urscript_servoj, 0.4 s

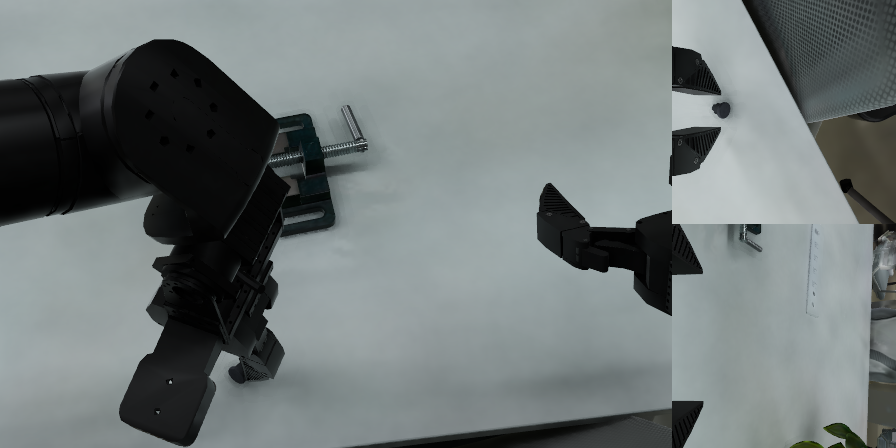R joints 3 -14 -10 -145 -34 82 -12, 486 -243 136, 81 10 -58, 13 -99 0, 108. L joints -109 21 -128 -91 -21 -46 -47, 387 92 52, 1 0 -100, 48 88 1, 31. Camera 157 28 771, 44 -5 -90, -12 -99 0
servoj([0.0450, -0.2396, -0.1812, -2.5273, -0.5888, 1.4306, -0.2087]) # right
rq_move(0) # right
servoj([-1.9023, 0.3675, -2.2324, -1.5886, -0.3585, -0.8034, -0.8122]) # left
rq_move(181) # left

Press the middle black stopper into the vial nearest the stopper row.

servoj([-1.8525, 0.3692, -2.1410, -1.5956, -0.6459, -1.0103, -0.6676]) # left
rq_move(180) # left
